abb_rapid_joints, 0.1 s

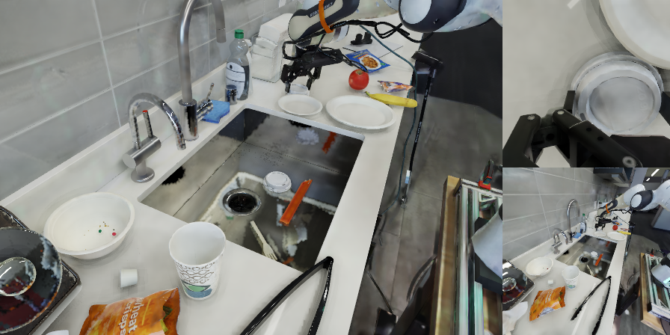R joints -37 66 -1 -57 1 131 1, 640 -495 181, 9 -8 -99, 64 77 -1, 83. Camera 272 604 695, 35 -71 -61, -88 -48 6
MoveAbsJ [-37.1,66.2,-0.7,-56.8,0.5,130.8,0.7], vmax, fine, tool0;
g_MoveTo 83.4;

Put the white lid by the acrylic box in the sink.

MoveAbsJ [-37.2,66.1,-0.6,-56.5,0.5,130.8,0.6], vmax, fine, tool0;
g_MoveTo 43.3;
